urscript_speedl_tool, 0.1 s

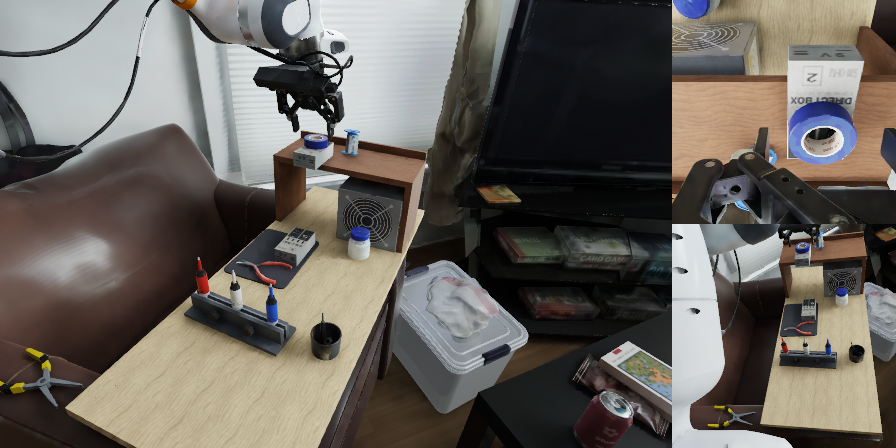R -39 270 833, 11 96 24, -92 1 39, 83. Camera 744, 2 52 85, 100 -4 0

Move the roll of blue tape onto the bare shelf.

speedl(in_tool([-0.002, 0.001, 0.034, 0.00, 0.00, 0.00]), a=5)
rq_move(17)
